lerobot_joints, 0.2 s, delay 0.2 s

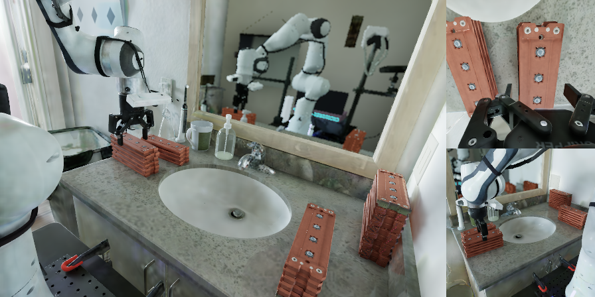R joints 20 3 9 -134 0 136 -56, 445 246 87, 0 -1 -100, -99 11 0, 88. Camera -44 -374 401, 81 45 -38, 52 -85 11
{"j1.pos": 20.2, "j2.pos": 3.1, "j3.pos": 8.7, "j4.pos": -133.8, "j5.pos": -0.5, "j6.pos": 136.3, "j7.pos": -55.7, "grip.pos": 100}

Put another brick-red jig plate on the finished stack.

{"j1.pos": 20.2, "j2.pos": 2.9, "j3.pos": 8.7, "j4.pos": -133.9, "j5.pos": -0.5, "j6.pos": 136.3, "j7.pos": -55.7, "grip.pos": 55}
